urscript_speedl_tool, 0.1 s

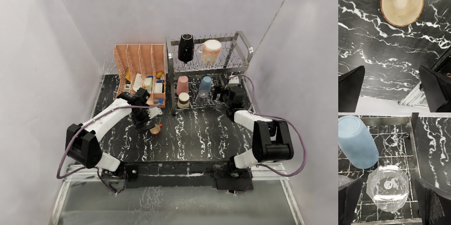R 304 703 567, -1 28 96, 100 0 1, 85. L -181 728 354, 14 99 5, 35 0 -94, 88. Camera 849, -2 86 51, 100 3 0

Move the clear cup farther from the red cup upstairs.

speedl(in_tool([0.000, 0.000, 0.000, 0.00, 0.00, 0.00]), a=5) # right
rq_move(21) # right
speedl(in_tool([0.000, 0.000, 0.000, 0.00, 0.00, 0.00]), a=5) # left
rq_move(1) # left
